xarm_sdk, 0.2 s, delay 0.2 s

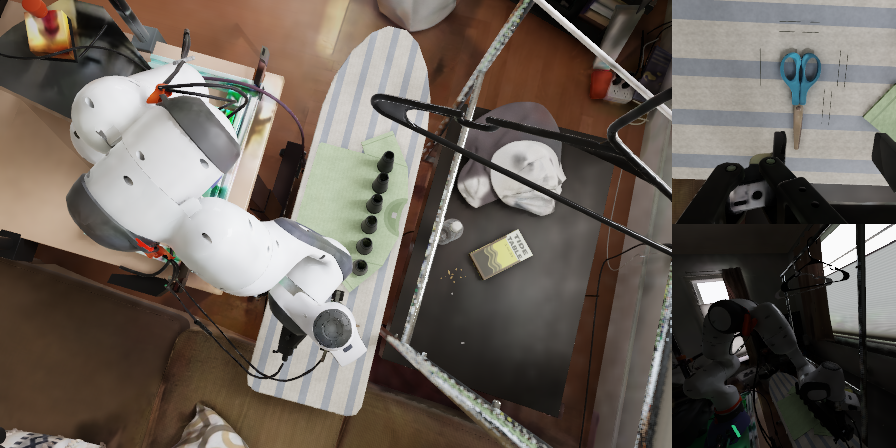R 444 -261 288, -1 -1 -100, -7 100 0, 60. Camera 435 -202 1425, -5 15 -99, 95 30 0
arm.set_servo_cartesian([444.0, -261.0, 288.1, -179.7, -0.6, -175.9])
arm.set_gripper_position(602)

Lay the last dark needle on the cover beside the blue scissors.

arm.set_servo_cartesian([447.7, -259.2, 288.0, -180.1, -0.4, -176.3])
